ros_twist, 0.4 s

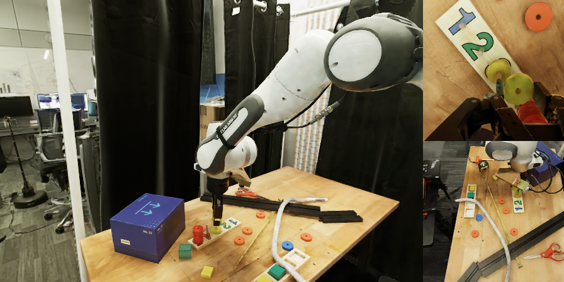R 656 -31 73, 2 3 -100, -76 65 0, 35. Camera 143 480 537, 70 -67 -24, -70 -71 -2

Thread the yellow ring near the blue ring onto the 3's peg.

twist: {linear: {x: -0.001, y: -0.002, z: -0.020}, angular: {x: 0.01, y: 0.00, z: -0.01}}
gripper: {position: 0.025}
